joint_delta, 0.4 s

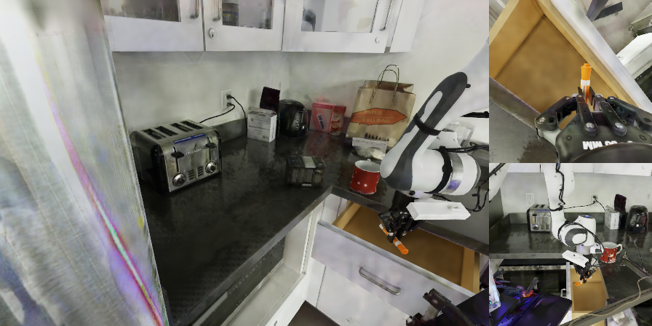R joints -36 33 2 -134 -1 167 -15, 404 -272 -40, -1 2 -100, 34 94 1, 17. Camera 82 364 478, 82 -35 -45, -39 -92 1

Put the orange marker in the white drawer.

R519626484582509556528483
